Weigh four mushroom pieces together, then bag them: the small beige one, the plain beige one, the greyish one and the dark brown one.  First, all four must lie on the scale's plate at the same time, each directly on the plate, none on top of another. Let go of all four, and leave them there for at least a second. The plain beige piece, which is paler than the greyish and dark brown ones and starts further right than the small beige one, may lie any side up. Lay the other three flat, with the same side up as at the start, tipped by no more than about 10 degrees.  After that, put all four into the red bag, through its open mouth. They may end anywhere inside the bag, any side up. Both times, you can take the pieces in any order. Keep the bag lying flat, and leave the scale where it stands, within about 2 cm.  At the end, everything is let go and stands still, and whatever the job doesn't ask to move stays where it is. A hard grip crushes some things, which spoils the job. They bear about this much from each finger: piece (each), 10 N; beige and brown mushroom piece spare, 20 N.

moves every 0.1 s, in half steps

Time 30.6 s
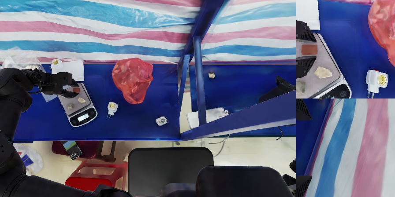C577 R647701330467558575592502539108e630687210 L412726313526596513500514401030e409627235

hold
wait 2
L500484500
L500466500
L500456504494500508508
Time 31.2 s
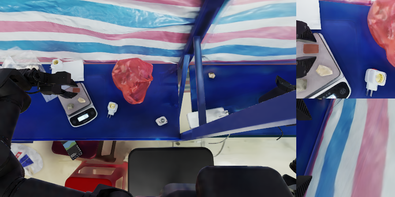C577 R647701330467558575592502539108e630687210 L411722312524596512501512401031e409626234

L502456506483500515508
L505458510483500515515
L503462510485500515512
L502480504491500510508
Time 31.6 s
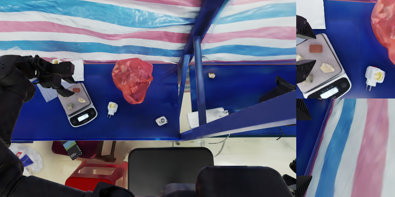C577 R647701330467558575592502539108e630687210 L411715313514599501501500400045e410623236

L504490504
hold
hold
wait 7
L502520500500496500487
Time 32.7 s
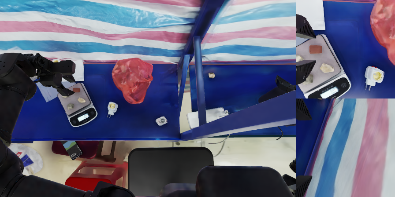C577 R647701330467558575592502539108e630687210 L411715313513599500501500400045e410623237

L502542500500494500487
L502554496498496500490
L498552496
L498540498
